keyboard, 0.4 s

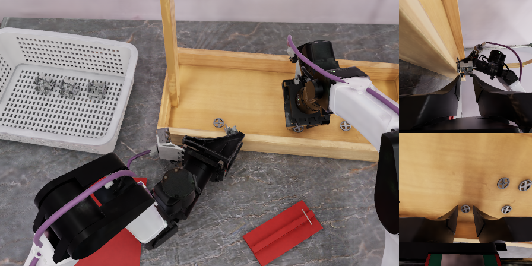R 223 820 468, -2 92 40, 100 -1 8, 39. L 71 767 392, 47 3 88, 3 -100 2, 31. Camera 841, 0 88 47, 100 0 0

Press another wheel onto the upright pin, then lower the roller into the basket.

R> d1 w1 x39 L> x31
